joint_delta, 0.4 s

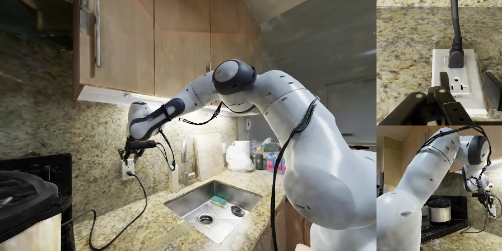R joints -23 33 38 -90 -39 140 33, 784 98 257, 46 -4 -89, 3 100 -3, 36. Camera 26 388 441, 71 -70 2, -70 -72 -1

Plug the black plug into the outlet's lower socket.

done
